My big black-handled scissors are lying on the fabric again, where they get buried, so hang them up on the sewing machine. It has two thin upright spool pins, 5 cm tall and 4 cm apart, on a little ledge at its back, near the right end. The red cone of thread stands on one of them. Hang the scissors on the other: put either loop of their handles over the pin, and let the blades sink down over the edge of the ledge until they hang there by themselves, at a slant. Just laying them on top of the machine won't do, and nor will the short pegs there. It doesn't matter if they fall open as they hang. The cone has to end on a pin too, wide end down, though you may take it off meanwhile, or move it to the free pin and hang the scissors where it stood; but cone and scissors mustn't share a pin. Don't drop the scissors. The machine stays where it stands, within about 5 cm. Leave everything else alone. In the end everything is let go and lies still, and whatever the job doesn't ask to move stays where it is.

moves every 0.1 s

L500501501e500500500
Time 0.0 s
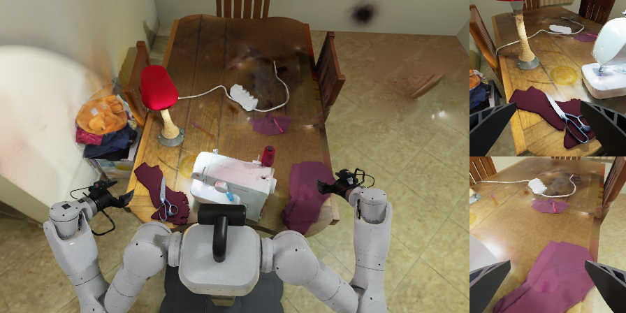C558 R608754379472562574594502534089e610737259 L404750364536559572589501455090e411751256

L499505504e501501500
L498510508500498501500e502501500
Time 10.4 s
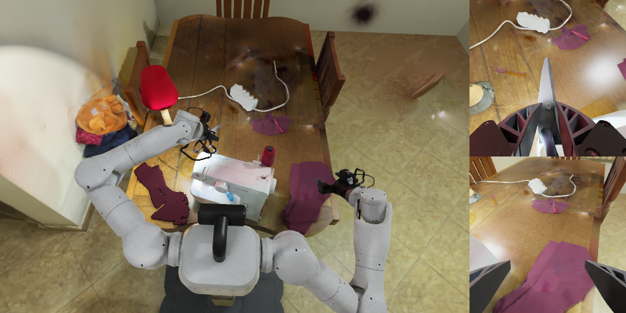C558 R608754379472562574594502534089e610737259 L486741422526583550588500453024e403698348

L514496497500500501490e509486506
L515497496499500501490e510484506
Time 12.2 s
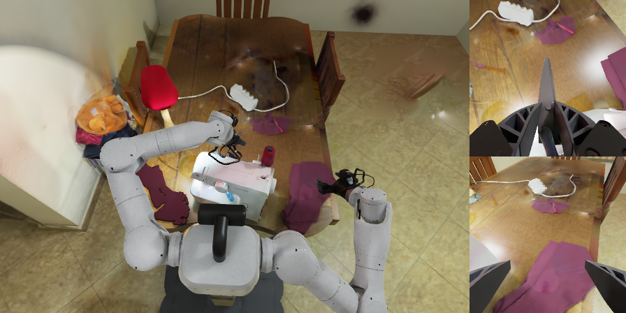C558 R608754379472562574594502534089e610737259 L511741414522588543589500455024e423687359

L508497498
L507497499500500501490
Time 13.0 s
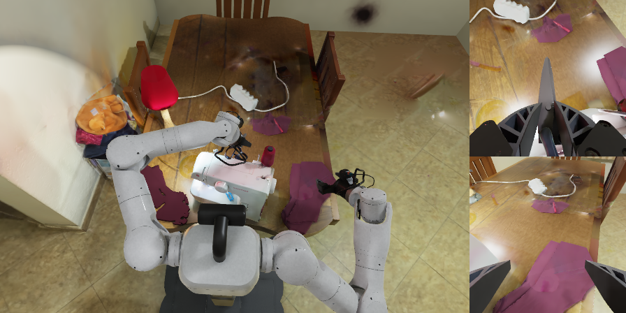C558 R608754379472562574594502534089e610737259 L516742412521589541590500456024e427685360

L503495500
L504496500500500500490
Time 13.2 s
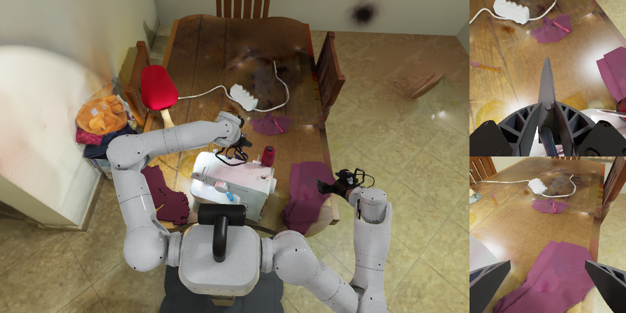C558 R608754379472562574594502534089e610737259 L516741412521589541590500456024e428684360

L503497500
L503497499
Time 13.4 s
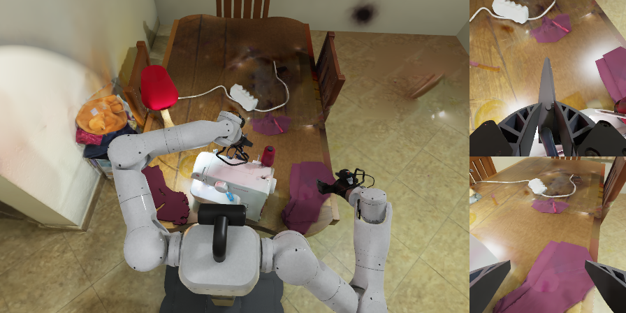C558 R608754379472562574594502534089e610737259 L517741412521589541590500456024e429684360

L502497499
L502497500
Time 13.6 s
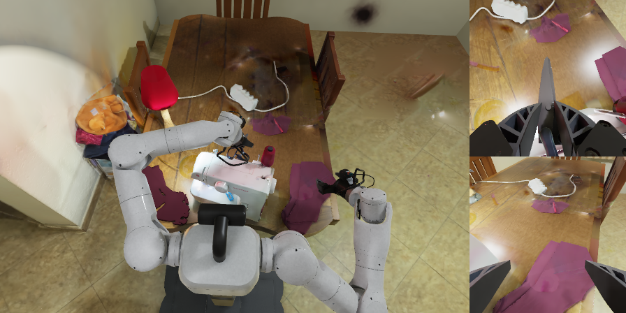C558 R608754379472562574594502534089e610737259 L518741412521589541590500456024e429684360

L502497500
L503497500500500501490
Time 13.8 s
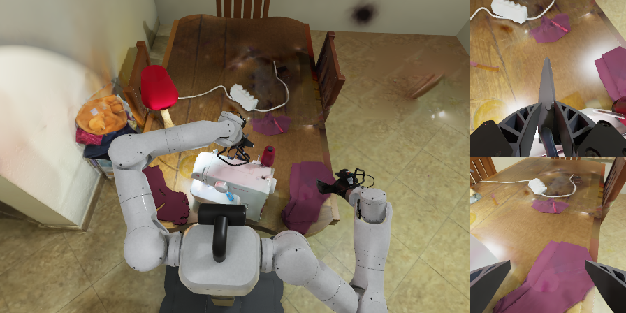C558 R608754379472562574594502534089e610737259 L518741412520589541590500456024e430684360

L503497500
L502497500
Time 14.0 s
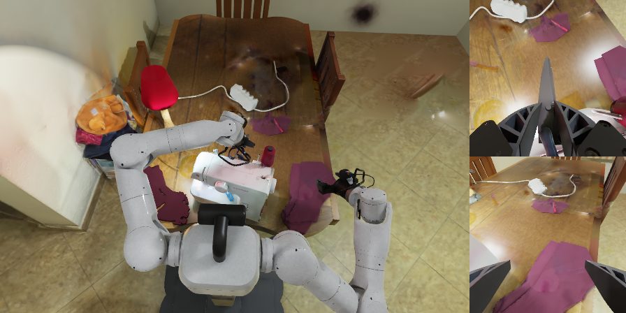C558 R608754379472562574594502534089e610737259 L519741411520589540590500456024e431683360

L502497499
L502497500
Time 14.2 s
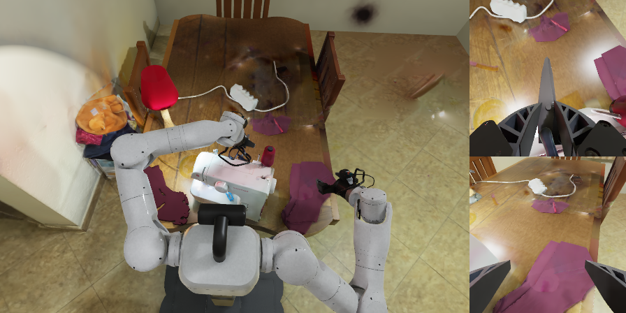C558 R608754379472562574594502534089e610737259 L519741411520589540590500455024e431683360

L502497500
L501497500
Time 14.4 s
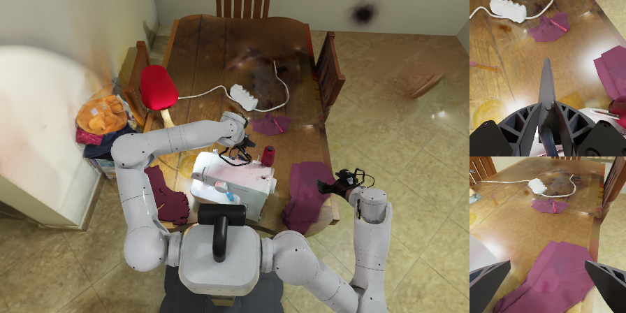C558 R608754379472562574594502534089e610737259 L519741411520589540590500455024e431683361

L501497500
L500497500
L500497501
L500497501
L499497501
